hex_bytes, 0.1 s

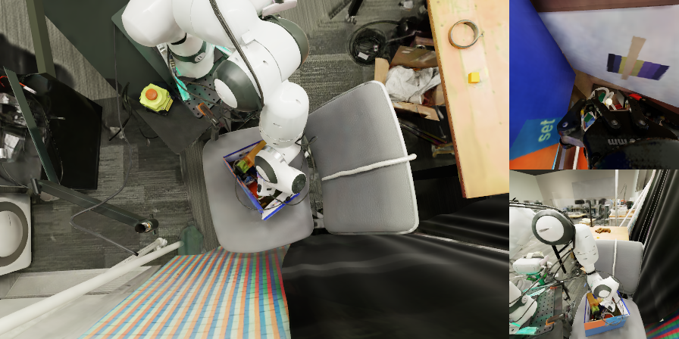R -56 1236 143, -57 77 29, 68 24 70, 48. Camera 942, 0 100 9, 100 0 0

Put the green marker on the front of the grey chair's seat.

800800800800800800810
